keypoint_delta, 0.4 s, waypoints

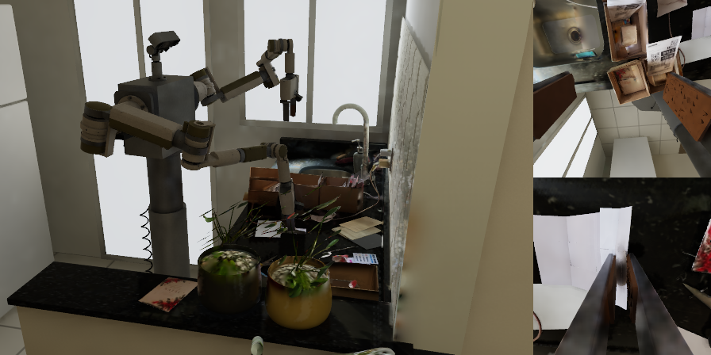R 93 803 1657, 14 99 -1, -7 0 -100, 8. L 100 474 2082, 1 100 2, -35 2 -94, 84. Camera 872, 0 34 94, 100 0 0

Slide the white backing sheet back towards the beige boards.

R548513472506498491507498507
